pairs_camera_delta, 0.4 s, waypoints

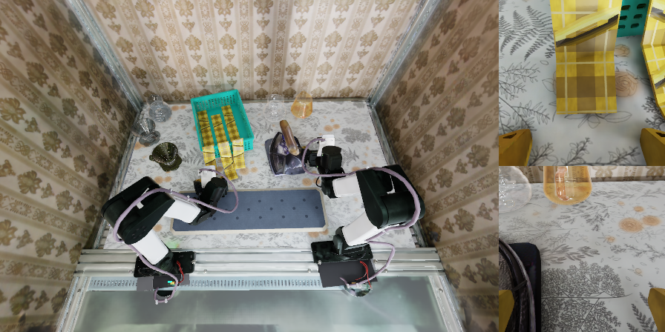R 276 -70 934, 2 -58 81, 100 -1 -3, 93. L -153 57 941, -8 -46 88, 99 -12 3, 71. Camera 852, -3 -50 -87

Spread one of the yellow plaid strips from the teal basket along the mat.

R: position x=+0 y=+0 z=+0 | L: position x=-4 y=-30 z=+19 rotation rx=-1.6 ry=-1.4 rz=-1.1 grip=+4
